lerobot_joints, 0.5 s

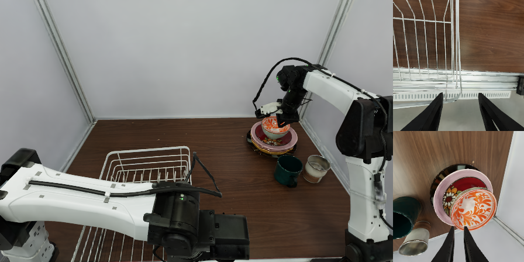R joints 10 124 121 -73 3 -74, 471 -331 164, 26 -2 -97, 96 -12 26, 15. L joints -94 110 98 -73 -19 -99, 27 14 153, 31 -10 -95, 7 -99 13, 58. Camera -170 11 657, 77 0 -63, -1 -100 -1
{"right_j1.pos": 9.6, "right_j2.pos": 123.9, "right_j3.pos": 121.5, "right_j4.pos": -72.9, "right_j5.pos": 3.1, "right_j6.pos": -74.2, "right_grip.pos": 16, "left_j1.pos": -94.1, "left_j2.pos": 110.4, "left_j3.pos": 98.4, "left_j4.pos": -73.4, "left_j5.pos": -18.5, "left_j6.pos": -98.5, "left_grip.pos": 62}

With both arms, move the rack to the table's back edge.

{"right_j1.pos": 16.6, "right_j2.pos": 124.7, "right_j3.pos": 123.4, "right_j4.pos": -72.2, "right_j5.pos": -3.6, "right_j6.pos": -70.7, "right_grip.pos": 32, "left_j1.pos": -94.1, "left_j2.pos": 110.4, "left_j3.pos": 98.4, "left_j4.pos": -73.4, "left_j5.pos": -18.5, "left_j6.pos": -98.5, "left_grip.pos": 62}
